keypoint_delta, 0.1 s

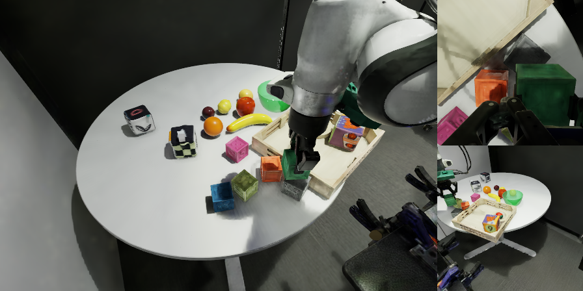R 152 418 342, -1 100 0, -1 0 -100, 48. Camera 554, -6 71 70, 100 8 0

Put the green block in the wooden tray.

R538494529494501458509500540
